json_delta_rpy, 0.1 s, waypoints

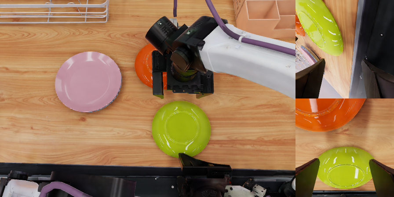R 246 -55 53, 21 1 -98, 1 -100 -1, 84. L 63 -62 32, 69 1 -73, -73 3 -69, 58. Camera -8 14 698, 35 2 -94, 1 -100 -1

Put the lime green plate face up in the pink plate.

{"right": {"position": {"x": 4.6, "y": -3.6, "z": -39.0}, "rotation": {"roll": -1.0, "pitch": -1.7, "yaw": 0.0}}, "left": {"position": {"x": 12.2, "y": -3.5, "z": -14.2}, "rotation": {"roll": -1.3, "pitch": -3.2, "yaw": 0.1}, "grip": 0.69}}
